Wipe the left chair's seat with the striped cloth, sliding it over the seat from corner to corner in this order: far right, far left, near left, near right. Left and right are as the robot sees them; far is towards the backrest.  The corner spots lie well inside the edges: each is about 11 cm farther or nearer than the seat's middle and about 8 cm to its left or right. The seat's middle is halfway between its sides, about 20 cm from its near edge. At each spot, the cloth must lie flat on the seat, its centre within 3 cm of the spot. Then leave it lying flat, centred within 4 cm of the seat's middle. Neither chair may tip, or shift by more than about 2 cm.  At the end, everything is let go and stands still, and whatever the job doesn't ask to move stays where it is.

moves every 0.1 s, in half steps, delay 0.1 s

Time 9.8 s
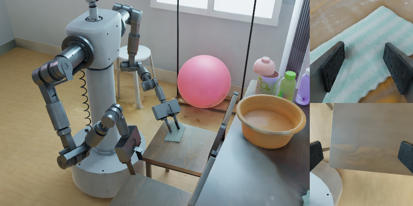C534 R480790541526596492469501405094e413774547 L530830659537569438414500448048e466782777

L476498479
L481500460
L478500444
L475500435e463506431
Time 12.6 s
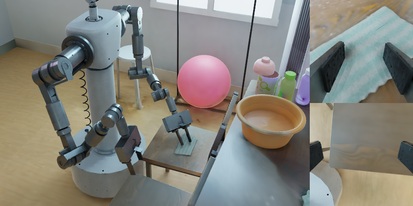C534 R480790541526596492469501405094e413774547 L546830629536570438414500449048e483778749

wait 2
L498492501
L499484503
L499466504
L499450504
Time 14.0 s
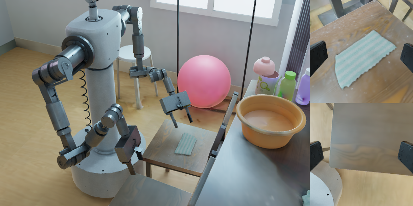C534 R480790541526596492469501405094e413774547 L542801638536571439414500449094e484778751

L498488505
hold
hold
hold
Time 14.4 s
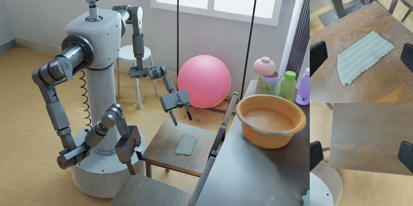C534 R480790541526596492469501405094e413774547 L542799639536571439414500449094e484778751

hold
hold
hold
hold
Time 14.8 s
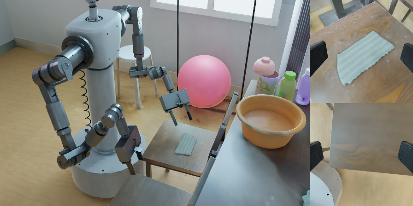C534 R480790541526596492469501405094e413774547 L542799639536571439414500449094e484778751

hold
hold
hold
hold
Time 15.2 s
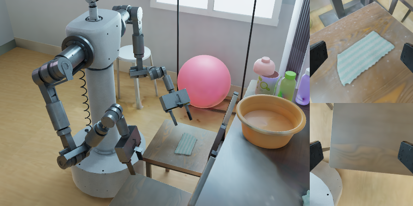C534 R480790541526596492469501405094e413774547 L542799639536571439414500449094e484778751

hold
hold
hold
hold
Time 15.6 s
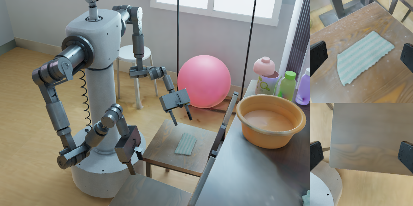C534 R480790541526596492469501405094e413774547 L542799639536571439414500449094e484778751

done
